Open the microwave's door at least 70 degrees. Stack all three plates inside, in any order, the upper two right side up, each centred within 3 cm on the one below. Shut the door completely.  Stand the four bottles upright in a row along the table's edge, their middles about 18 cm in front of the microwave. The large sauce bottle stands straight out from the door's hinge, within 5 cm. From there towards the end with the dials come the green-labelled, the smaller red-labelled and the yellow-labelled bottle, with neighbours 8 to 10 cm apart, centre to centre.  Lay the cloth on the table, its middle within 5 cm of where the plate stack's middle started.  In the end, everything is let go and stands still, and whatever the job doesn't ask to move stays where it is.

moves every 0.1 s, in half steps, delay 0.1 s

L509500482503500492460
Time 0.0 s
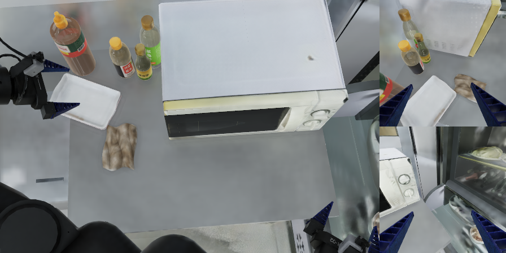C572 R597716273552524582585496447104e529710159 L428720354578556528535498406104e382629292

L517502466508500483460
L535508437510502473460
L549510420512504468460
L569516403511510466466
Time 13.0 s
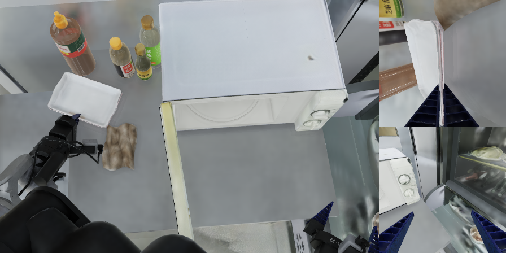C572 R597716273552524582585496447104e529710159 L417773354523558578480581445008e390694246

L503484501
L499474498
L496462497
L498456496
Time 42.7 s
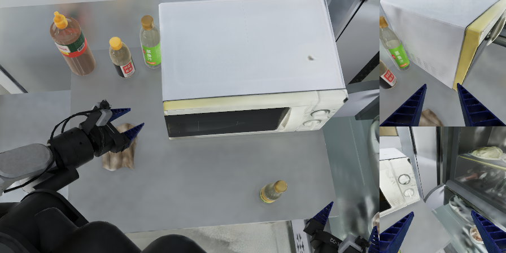C572 R597716273552524582585496447104e529710159 L466728340568541561568496427055e373662265

L418480622500484509500
L421482623499482507500
L425482623499482507500
L444492612500486504500
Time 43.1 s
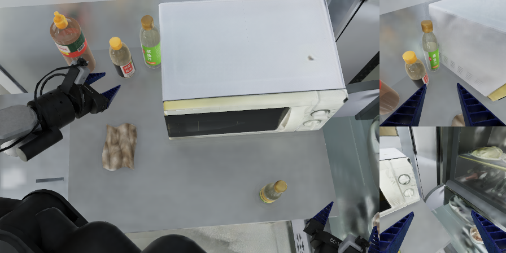C572 R597716273552524582585496447104e529710159 L450724365557546568577498436055e373654276

L464498601500490504500
L488508568499494503500
L505512544
L505512520
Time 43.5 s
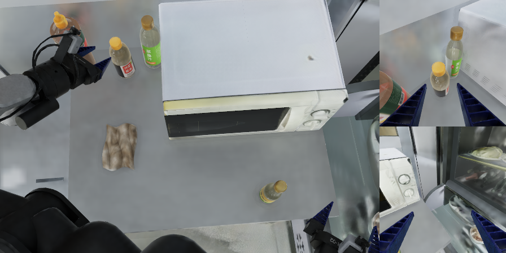C572 R597716273552524582585496447104e529710159 L444724383552547571581501441055e377652287

L501502506
hold
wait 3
L509510515
L520520533
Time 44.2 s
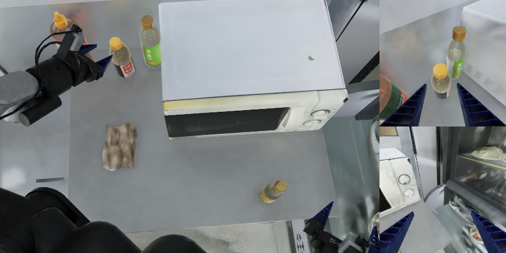C572 R597716273552524582585496447104e529710159 L445726385552547571581500441055e378654289

L527526543
L528528545
L525522539
L522518532
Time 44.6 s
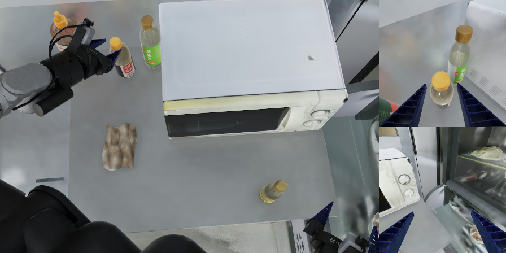C572 R597716273552524582585496447104e529710159 L450731393552547571581500441055e383658296

L512510516
L503504505
hold
hold
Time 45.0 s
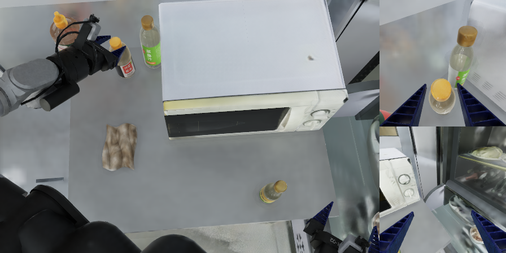C572 R597716273552524582585496447104e529710159 L452732396552547571581500441055e385660300

hold
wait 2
L500500500500498500460
L500500500500498500460
L502498499500500500460
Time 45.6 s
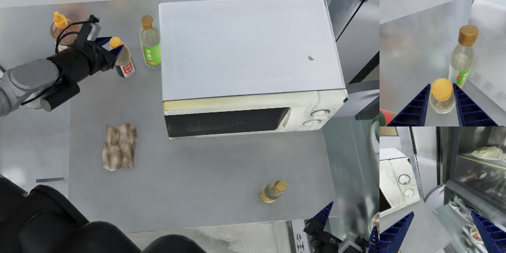C572 R597716273552524582585496447104e529710159 L452733396551547572581500442037e385661300

L502498499500500500469
L502498499500500500469
L500498500500500500469
L500484500
L501468502
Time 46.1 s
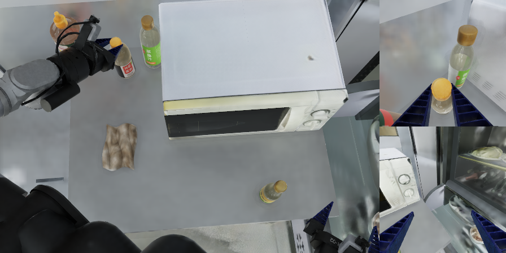C572 R597716273552524582585496447104e529710159 L452733395551548571581500441032e385660300

L503458505
L503458505
L502476504
L503488505
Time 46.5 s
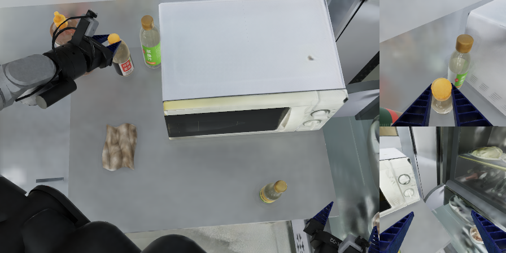C572 R597716273552524582585496447104e529710159 L452727395552548571581500441032e385654300

L500494504
L500494504
L500494504
L501494506
L500494504
L502496504
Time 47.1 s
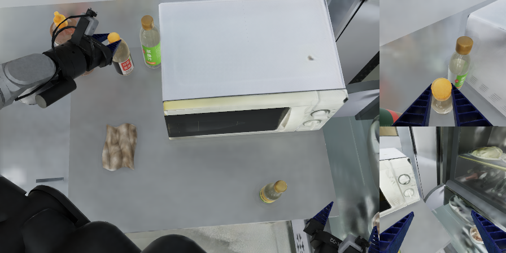C572 R597716273552524582585496447104e529710159 L452726395551548571581500441032e385653300

hold
hold
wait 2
L505498482500510500490
L512494464500518500490
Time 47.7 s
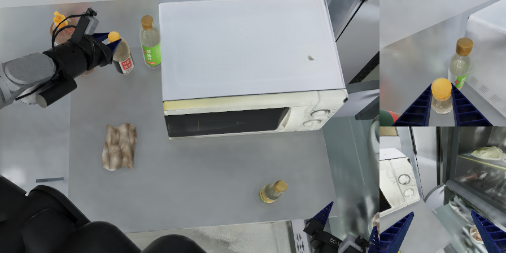C572 R597716273552524582585496447104e529710159 L452726395553547571580500440032e384653299

L518492434499522498490
L525486411499528498490
L532484385499530498490
L538480374500528500490
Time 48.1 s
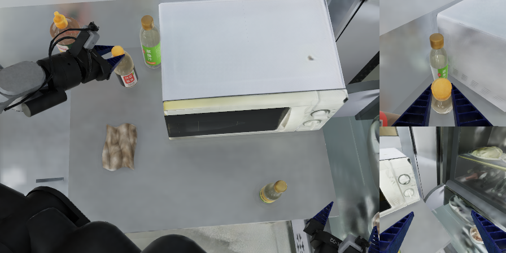C572 R597716273552524582585496447104e529710159 L457723380565547560568500427032e380653292

L542480363498528501490
L542480363497526499490
L543486365499526498490
L546490363499526498490
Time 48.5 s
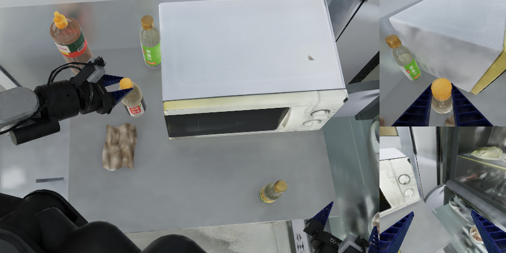C572 R597716273552524582585496447104e529710159 L465720353575547546552501415032e374649281

L552506367497526499490
L559518371497526499490
L573530386497524499490
L589532398497524499490
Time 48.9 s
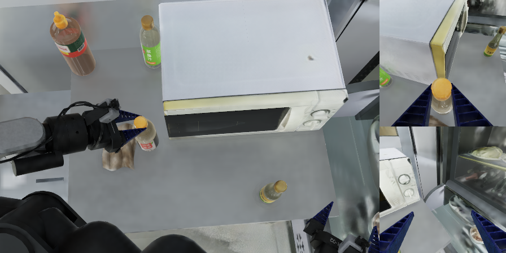C572 R597716273552524582585496447104e529710159 L476722327582548531535501406032e374648277

L600522416499524498490
L600514426499522498490
L588504443499520498490
L576500451497518499490e548532566
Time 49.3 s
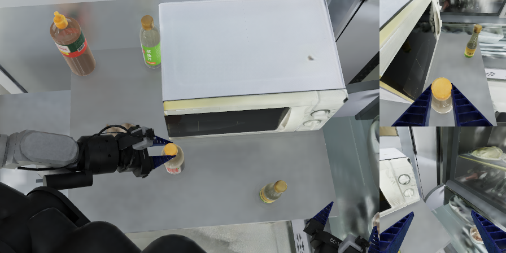C572 R597716273552524582585496447104e529710159 L496727312586548519521501402032e381653295

L573500457499516498490e547538553
L574498456498516496490
L583498455499516498490
L589496454499518498490
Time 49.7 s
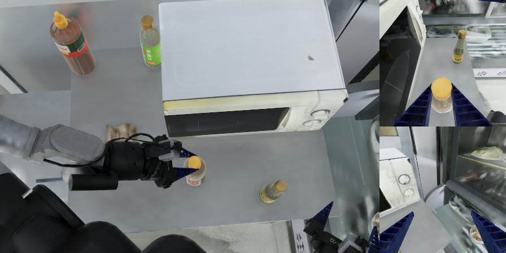C572 R597716273552524582585496447104e529710159 L510728304587548509510500401032e393660307

L602492445498522496490
L612494443499522498490
L602502450499520498490
L584508458501518497490
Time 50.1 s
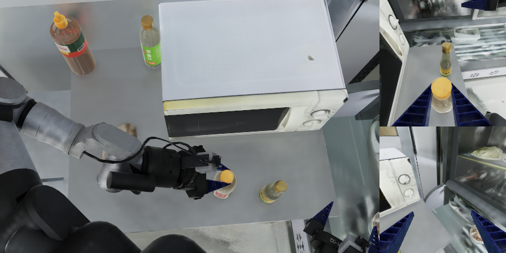C572 R597716273552524582585496447104e529710159 L531728294588548497497500400032e410671317

L548522475499510498490
L523528483499506498490e517534490
L506520489
L503502492
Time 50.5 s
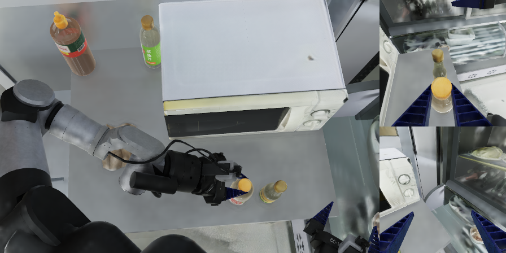C572 R597716273552524582585496447104e529710159 L540733291587548492490501400033e420677319

L503496492
L503496492
L503496492
L503496492
L503498492
L502498495
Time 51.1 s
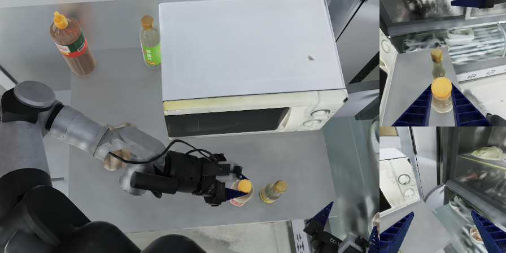C572 R597716273552524582585496447104e529710159 L540733290588548491490500400033e420678319

hold
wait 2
L499500498500500500524
L499500498500500500524
L500500500500500500519
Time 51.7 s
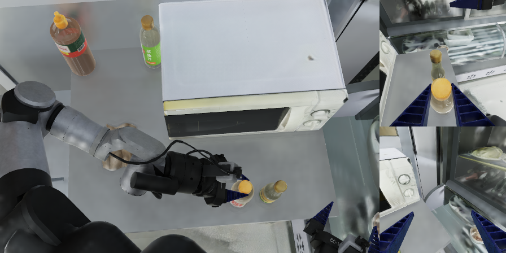C572 R597716273552524582585496447104e529710159 L540732289588547491490500401044e420678318

L497508504
L496508502
L496506502
L498504501
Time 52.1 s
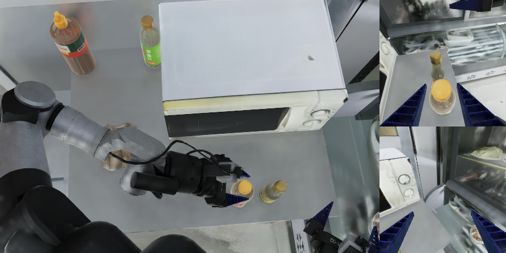C572 R597716273552524582585496447104e529710159 L541732290588547491490500401055e420678318

L481492502
L462482504
L434480515500494500500
L414482523498488501500
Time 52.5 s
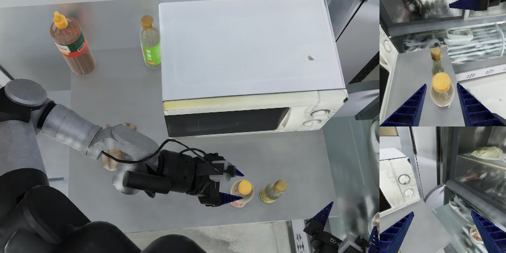C572 R597716273552524582585496447104e529710159 L535730291588547492491500400055e414674317

L404498530498482501500
L402508537498478501500
L405514538496476502500
L411512537498478501500
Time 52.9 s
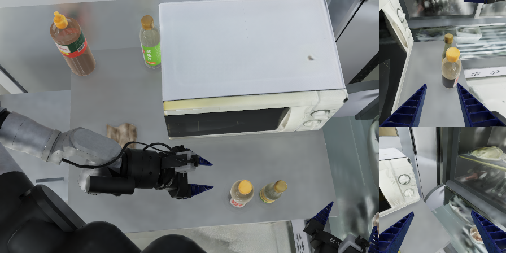C572 R597716273552524582585496447104e529710159 L516730298588547503504499400055e396667308

L414510543498478501500
L414510547498478501500
L407506561500476500500
L397504577500472500500
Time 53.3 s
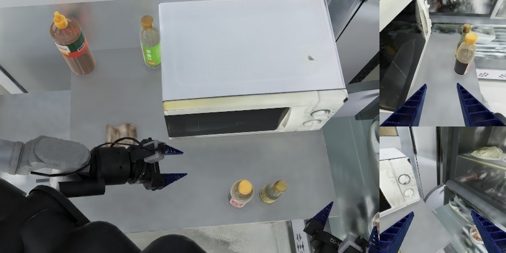C572 R597716273552524582585496447104e529710159 L498731307587546517520498402055e382662293

L402496601503472496500
L409488618504474494500
L423478629506478493500
L435472634506480493500
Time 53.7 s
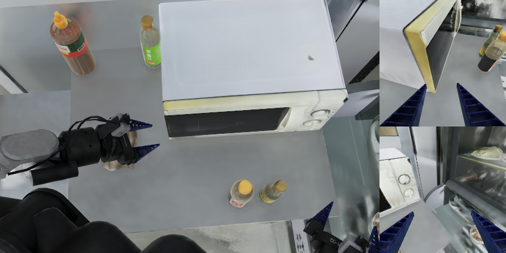C572 R597716273552524582585496447103e529710159 L479729327584543533537498407055e374661276

L447468637505482496500e506498528
L454468641505486496500e511496548
L460466640507490497500
L461466642505488497500
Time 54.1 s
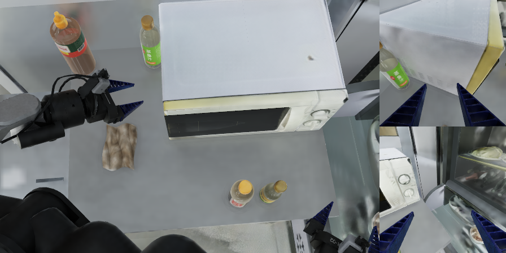C572 R597716273552524582585496447103e529710159 L469724355582538543548498412055e376661280

L469464641505488497500
L471466640505490497500
L485478620504492498500
L499486606504492498500
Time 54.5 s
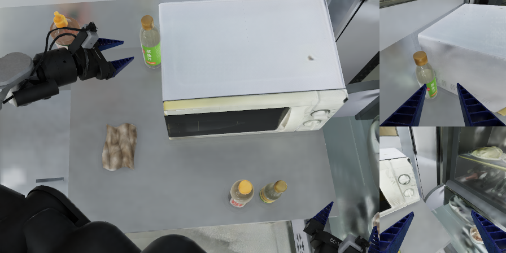C572 R597716273552524582585496447103e529710159 L462717383579535550554500416055e382662293

L514496568
L520502542
L515504517
L505500506
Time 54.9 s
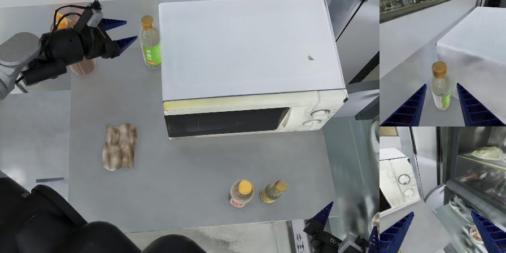C572 R597716273552524582585496447103e529710159 L465717396578534553556500417055e388665302

hold
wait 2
L516506515
L531514528
L541518531
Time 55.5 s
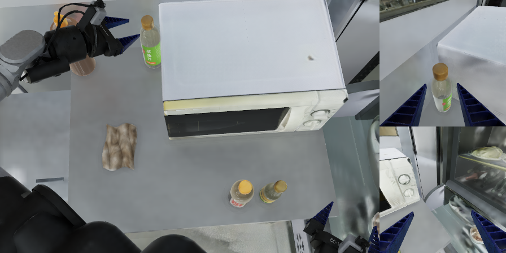C572 R597716273552524582585496447103e529710159 L467718398578535553556500417055e391666304

L544520532
L540516528
L533512524
L517506512
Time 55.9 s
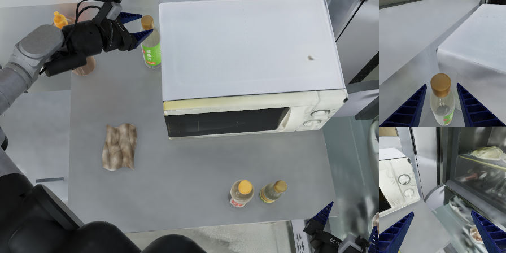C572 R597716273552524582585496447103e529710159 L475722404578534553556500417055e398670310

L506500504
hold
hold
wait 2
L498500501500500500460
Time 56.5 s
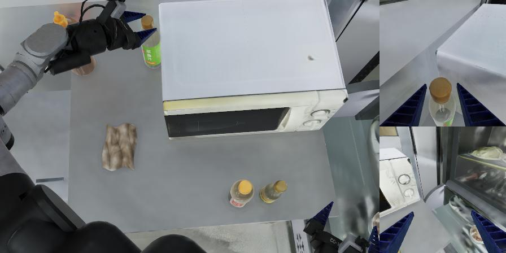C572 R597716273552524582585496447103e529710159 L476722405578534553556500417055e400671311

L500500500500500500460
L500500500500500500460
L502500499500500500467
L502500499500500500467
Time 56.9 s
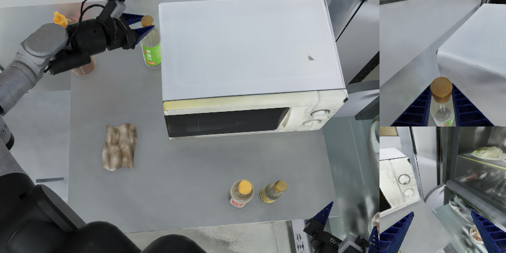C572 R597716273552524582585496447103e529710159 L476723405578534553556500417034e400671311

L500500500500500500467
L500484500
L500468500
L501460502
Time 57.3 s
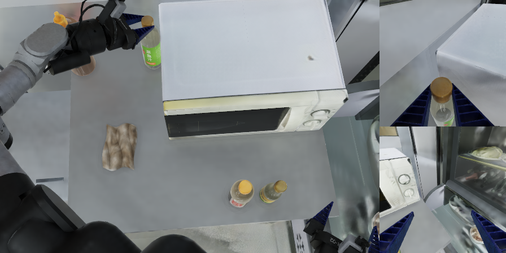C572 R597716273552524582585496447103e529710159 L476721405578535553556500417034e400670311

L501462502
L499474503
L500486504
L500492504
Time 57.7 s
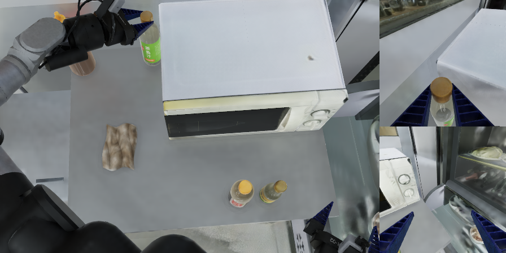C572 R597716273552524582585496447103e529710159 L476717405578535552556500417034e398666311

L500492504
L500492504
L502492504
L502492504
L501494502
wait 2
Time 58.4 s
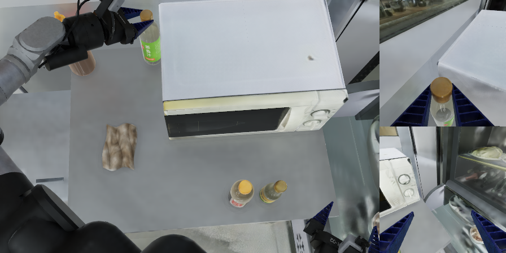C572 R597716273552524582585496447103e529710159 L476716405578534553556500417034e398666311

hold
hold
L487498486500504500490
L476496472500508500490
L470494441498516501490
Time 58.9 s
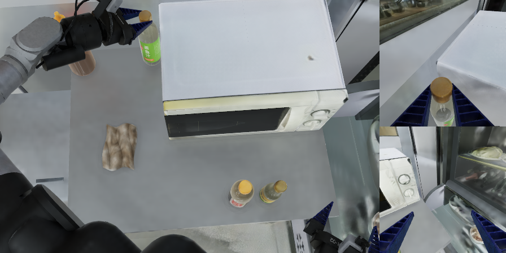C572 R597716273552524582585496447103e529710159 L475715403579534551555500416034e396665309

L471490414498524501490
L478488387500530500490
L485486370500534500490
L496486360497536499490
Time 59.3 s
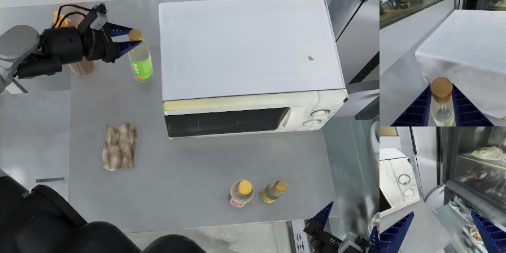C572 R597716273552524582585496447103e529710159 L470712384587534536538501407034e388661302

L503484361498536501490
L509486359500538500490
L511490358500538500490
L516498360497538499490
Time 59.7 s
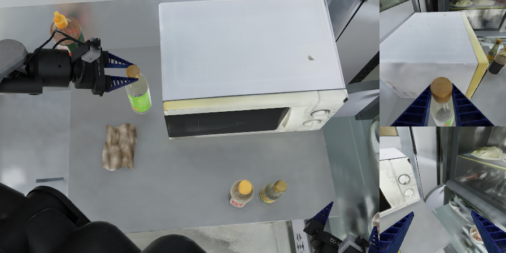C572 R597716273552524582585496447103e529710159 L471709355593535511511501401034e381655294

L522504359497540499490e491478486
L534518365499540498490e502486504
L544530369498540501490
L567532378498534501490
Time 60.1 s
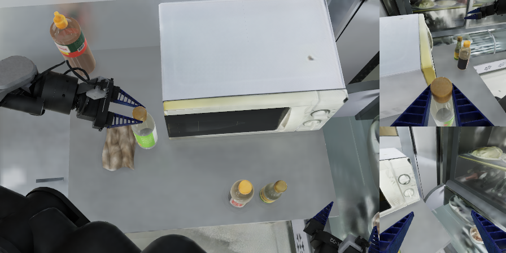C572 R597716273552524582585496447103e529710159 L477711327592535484482501402034e380652292

L585526389497528499490
L597516395497524499490
L602510401499520498490
L605502409499516498490
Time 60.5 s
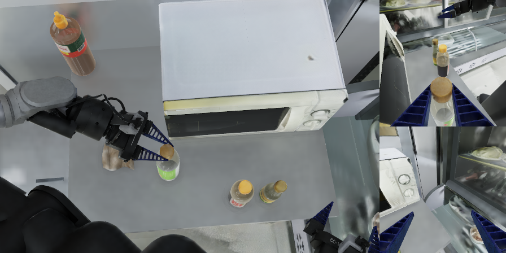C572 R597716273552524582585496447103e529710159 L495717305587535467465500406034e385655300

L605498413499512498490
L589504427499510498490
L572512437498508496490
L542522463499506498490
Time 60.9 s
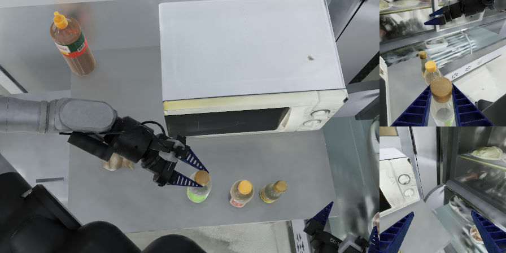C572 R597716273552524582585496447103e529710159 L514718291585535461458500409034e395662309

L519528480
L506522493
L502506495
L503500496
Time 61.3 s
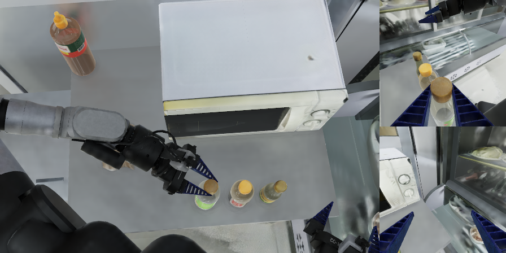C572 R597716273552524582585496447103e529710159 L518723287584535459457500410034e399667312

L500500496
L500500496
L500500496
L500500496
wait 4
L500500500500500500522
L500500500500500500522
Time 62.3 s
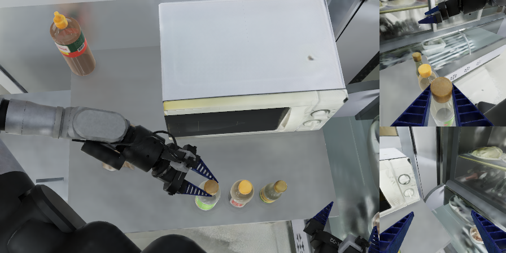C572 R597716273552524582585496447103e529710159 L518722287584534459456500410036e399668311

L500500500500500500518
hold
hold
hold
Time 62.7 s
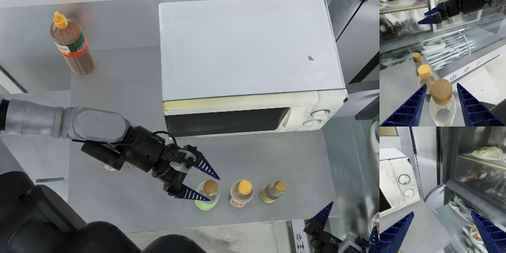C572 R597716273552524582585496447103e529710159 L518722286584534459456500410055e399667311

hold
L485494509
L468488517
L440488533500498500500
L420486546499498498500
L402498568496488497500
